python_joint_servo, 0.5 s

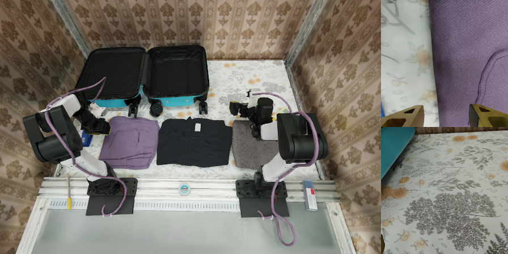R joints -1 90 22 44 -13 2, 383 -259 91, 89 24 -39, 21 -97 -13, 93. L joints 20 90 54 -54 4 26, 234 392 53, 2 -8 -100, -4 -100 8, 34. Camera -189 -40 855, 50 3 -87, 2 -100 -2
right.servo_j([-0.014, 1.564, 0.383, 0.775, -0.232, 0.038])
right.gripper.move(0.093)
left.servo_j([0.351, 1.566, 0.935, -0.937, 0.077, 0.453])
left.gripper.move(0.034)

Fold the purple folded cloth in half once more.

left.servo_j([0.345, 1.588, 0.897, -0.899, 0.043, 0.447])
left.gripper.move(0.033)
